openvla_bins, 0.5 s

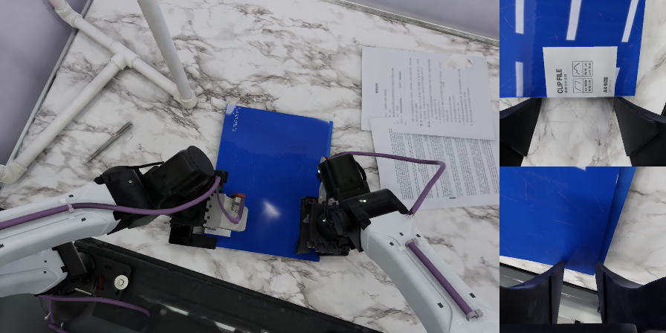R 121 164 709, -24 28 93, 97 16 21, 41. L -92 95 725, 51 29 81, -14 96 -25, 91. Camera 748, 0 -24 -97

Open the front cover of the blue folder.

128 122 106 132 87 141 114 128 128 128 128 128 128 255
